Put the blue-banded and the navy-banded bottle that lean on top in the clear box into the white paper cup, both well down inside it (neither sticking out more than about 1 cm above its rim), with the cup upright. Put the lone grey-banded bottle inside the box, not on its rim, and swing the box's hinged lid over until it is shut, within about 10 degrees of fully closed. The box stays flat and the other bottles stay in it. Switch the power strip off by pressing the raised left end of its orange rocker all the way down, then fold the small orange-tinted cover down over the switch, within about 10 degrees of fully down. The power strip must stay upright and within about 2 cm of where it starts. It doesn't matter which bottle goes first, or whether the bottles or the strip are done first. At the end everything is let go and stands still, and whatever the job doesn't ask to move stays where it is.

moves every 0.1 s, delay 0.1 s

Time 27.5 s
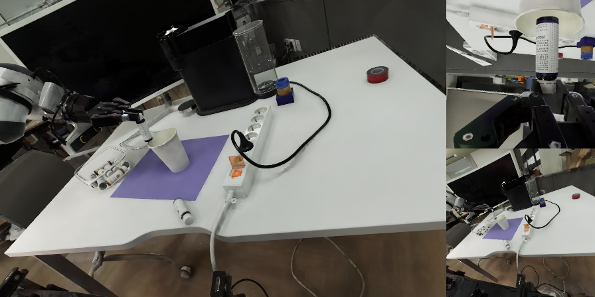C532 R422547389590543489509506599021e362433312

R503486502506503494490
R500486503505502495490
R498486504505501497490
R497485504504500497490
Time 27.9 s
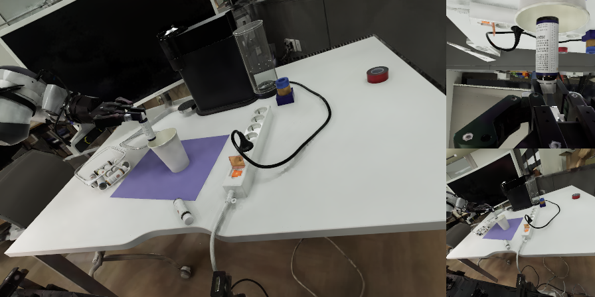C532 R424547388591539487512504599021e361435313

R497485504504500498490
R497485504504500498490
R496487503504500499490
R497491501
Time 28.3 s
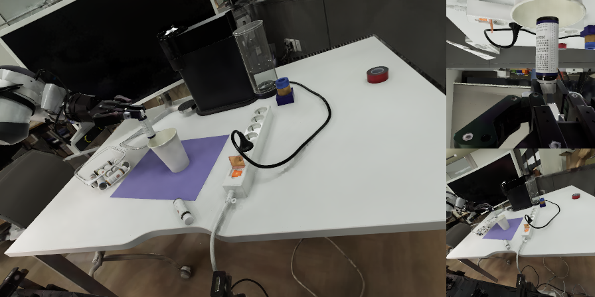C532 R424545389592538488512502599021e361435312

R498495499
R500497497
R500498497
R501499497
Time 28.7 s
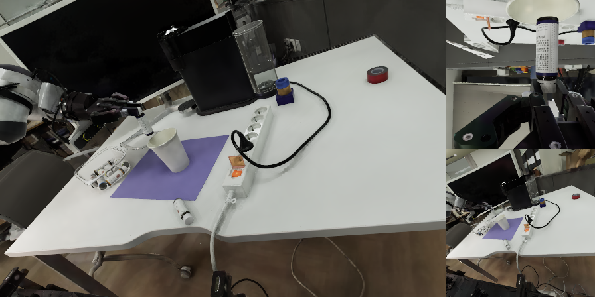C532 R423544390592537489512500599021e360435312

R500500496
R501501496
R501502496
R501502497
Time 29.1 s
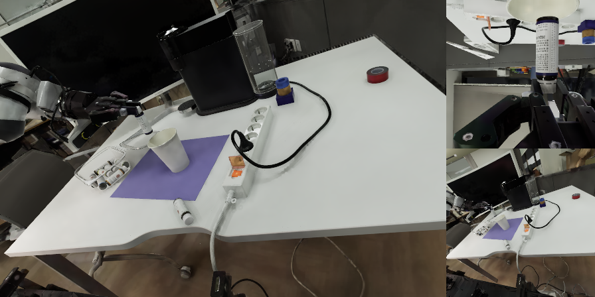C532 R423543390592538489512499599021e360434311

R500502499
R500502500
R499502501
R499502501
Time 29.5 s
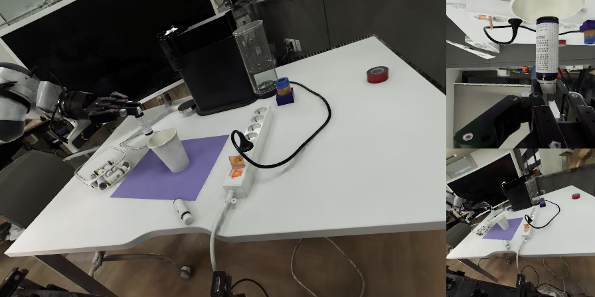C532 R423543389592538489512500599021e361434311

R507510501
R515518500500500499490
R521527499
R524535499
R520541501
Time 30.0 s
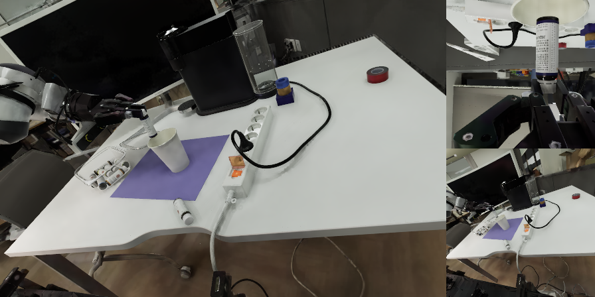C532 R426546388591539489512500599021e361434312

R516542503500500497490
R510533505500500497490
R506528507500500496490
R504524509500500497490
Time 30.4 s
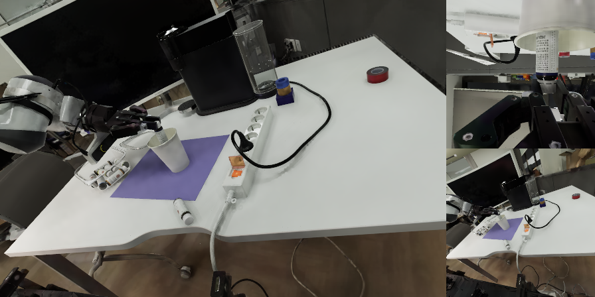C532 R431556386591539488512501599021e361439317

R503522511
R503521511
R504519510
R504518509
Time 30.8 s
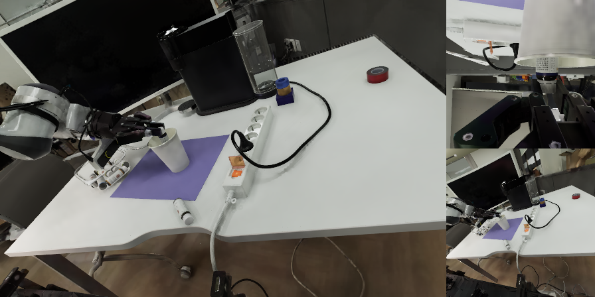C532 R431561386592539489512501599021e360442319

R504518509
R503516509e489523510
R503514509e488522509
R503513508501502498490
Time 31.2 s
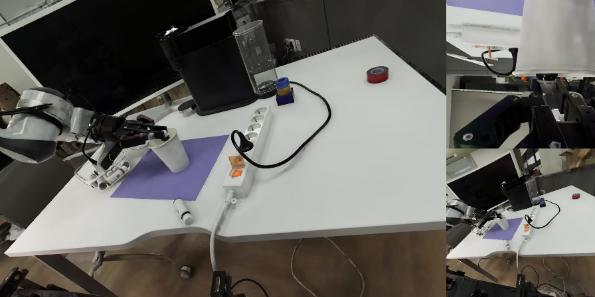C532 R431564387592539489511501599021e359444320

R503510507501502497490
R502508506501502498490
R502506506501502498490
R501505506501502498490
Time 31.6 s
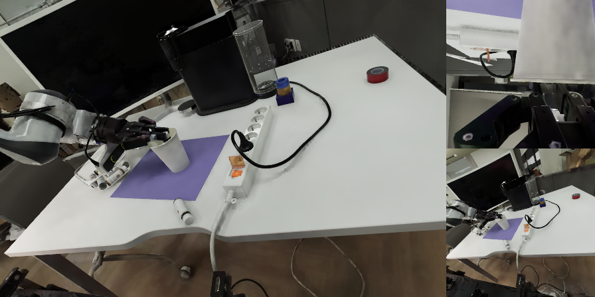C532 R431565387592538490511501599021e359446321

R501504506501502498514
R501503506501502498513
R501503505501502498513
R501504503500502498506
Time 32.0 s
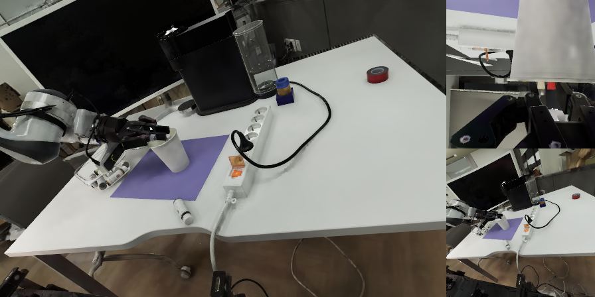C532 R431565388592538490511501599031e359446321

R500505502
R500505502
R500505502
R500504502
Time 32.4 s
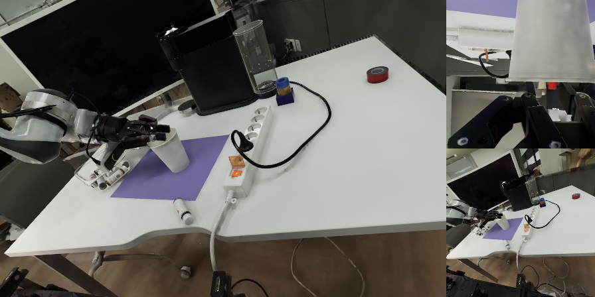C532 R432565388592538489512500599034e358447321

R500503502
hold
hold
R501497499
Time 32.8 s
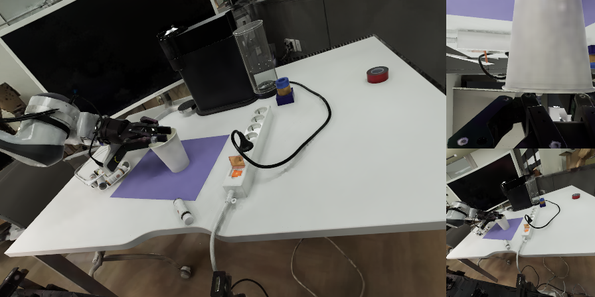C532 R431567389592537489512500599034e356450322

R501497498
R500497498
R499498498
R499499498
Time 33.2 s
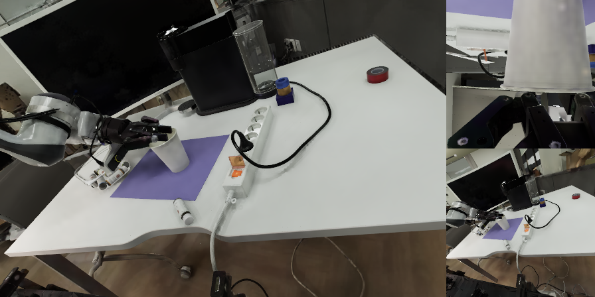C532 R432566389593536488512500599034e356450322

R499499498
R499499498
R491486498
R483473499
R476472500497494504500
R472476501494488508500
R473487499491483510500
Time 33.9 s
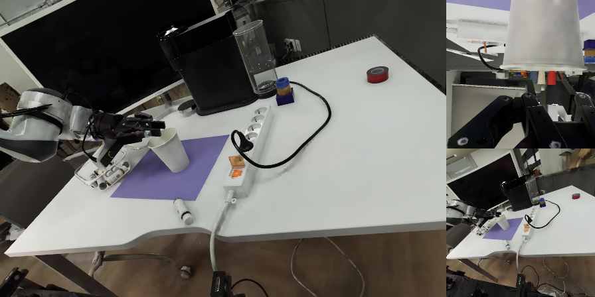C532 R428561391592537489511502599034e356446319

R477495497490478511500
R478502498489476512500
R478506498489475512500
R476506499489475513500
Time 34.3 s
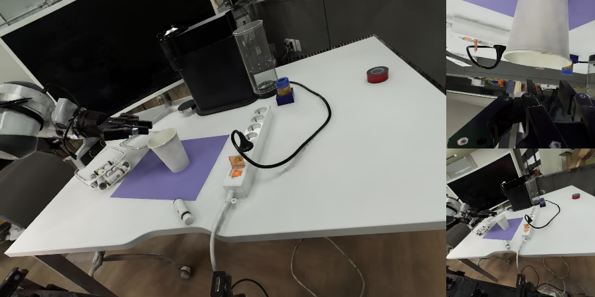C532 R420559392589545501492513599034e358438314

R474506499489474513500
R473506499488474513500
R473505499488474512500
R473505499488474512500
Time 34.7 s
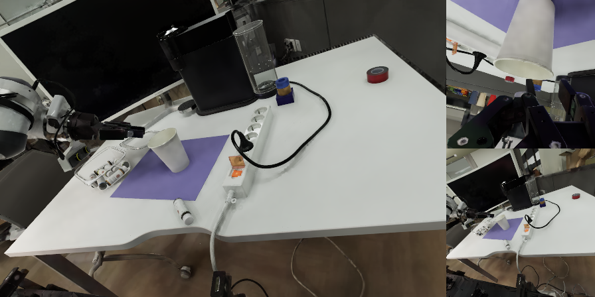C532 R413561393581557515467522592034e362431309

R473506499488475512500
R474506499488475513500
R475506499488475513500
R475506499488475513500
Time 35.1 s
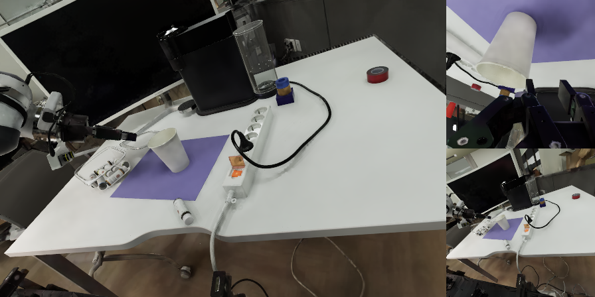C532 R404563395569567526444528578034e366427306

R474506498488475513500
R473506498488475513500
R473506497488475512500
R473506497488475512500
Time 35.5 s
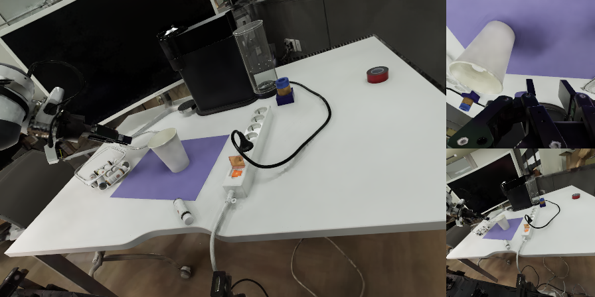C532 R397565396554579531425528559034e371424305

R473506496488476512500
R472507496488476513500
R472507495488477513500
R472507495488477513500
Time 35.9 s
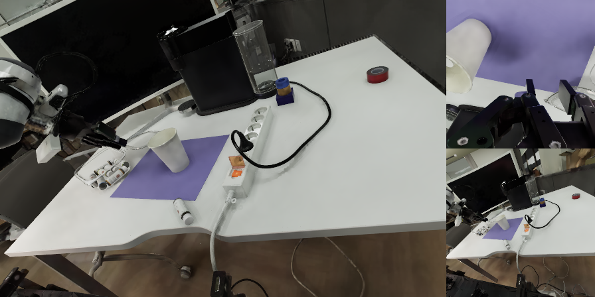C532 R389567398537587532410526535034e376424306

R472506495488477513500
R471506495488477513500
R472505495488477513500
R472505496489477513500
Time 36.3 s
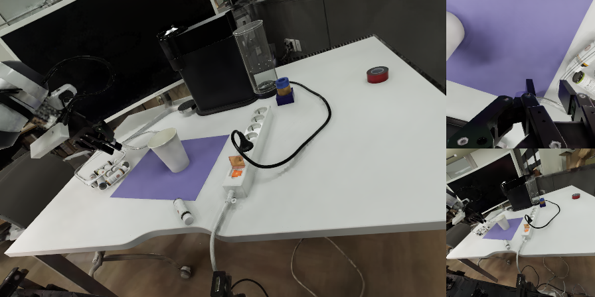C532 R381569399520595526402518510034e382424308

R473505497489477513500
R473505499489478512500
R473507501489478512500
R471509505489478512500
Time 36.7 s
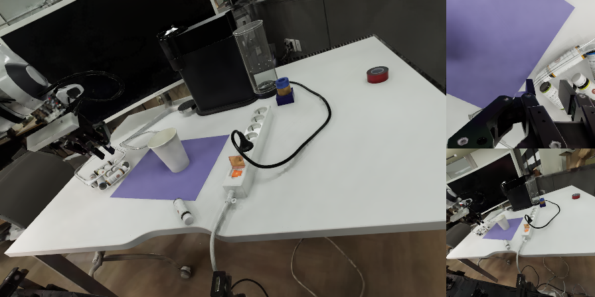C532 R374569397503599517401505485034e392424310

R469513507488478512500
R468515509488479513500
R468516510488479514500
R475514510491486511500
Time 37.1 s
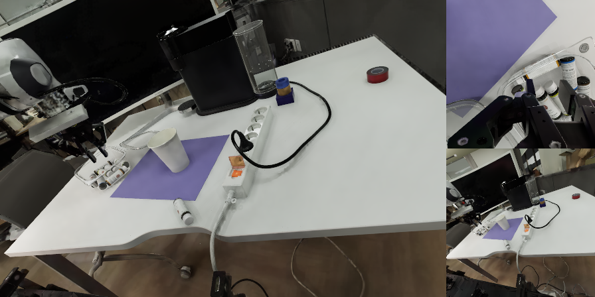C532 R367570397491600504408493462034e399427313

R477512510492488511500
R479511509493489510500
R479508507493489509500
R482507507494491508500
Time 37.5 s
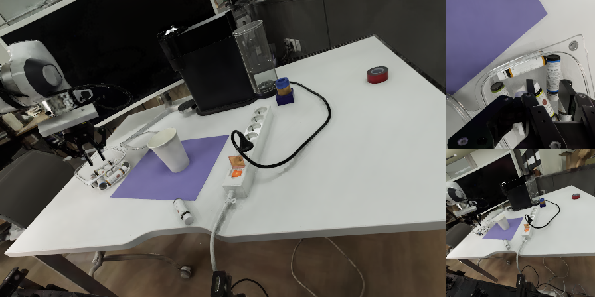C532 R362572398484599493416483449034e403432318

R483506507495493508500
R484506506495493508500
R484506506495493508500
R487506505495495507500
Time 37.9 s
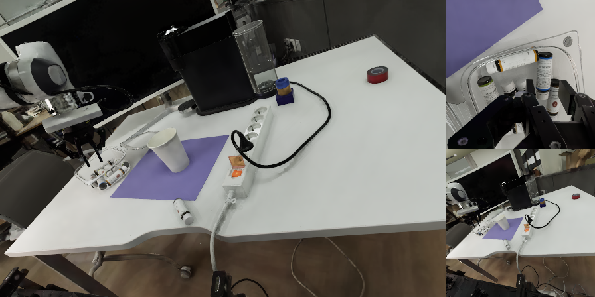C532 R358573398481597487422477442034e405435321

R488506506496496506500
R489506505496497506500
R491505504497499505500
R493504504498500504500
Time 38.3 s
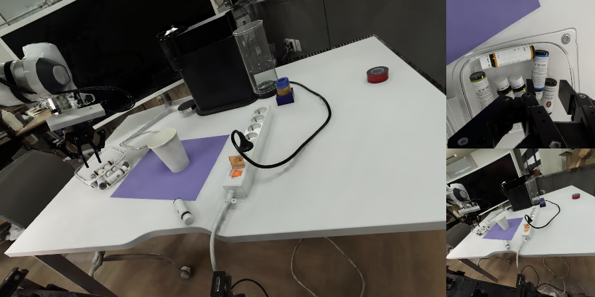C532 R356574399479596482426473439034e406438323

R494503503499501504500
R494503503499501504500
R495503502499501503500
R496503502499501503500
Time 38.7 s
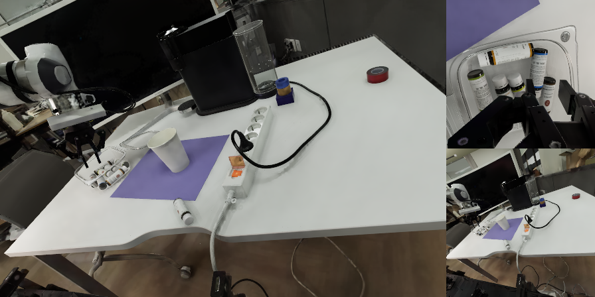C532 R355574399478596481427471438034e407439324

R497503502
R498502502
hold
hold
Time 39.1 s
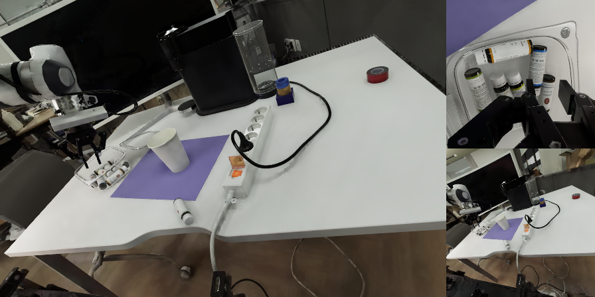C532 R355575400475595481427469439034e409441325

hold
R501499499
R501499499
R502499499
R502499499
R502499499
R502499499
R503508496497502499494
R503516493495504499494
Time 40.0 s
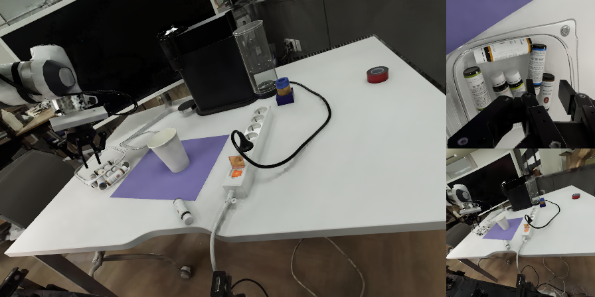C532 R354575400475595480427468439034e409441325

R503520493494505500495
R499523496496505500500
R495523498497504500500
R493520500498503500500
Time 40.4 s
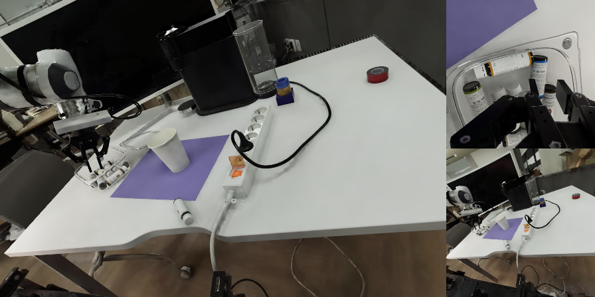C532 R356579397475594477426466442028e409443326

R492518502
R494514504
R495514505501503499500
R495514505501503499500
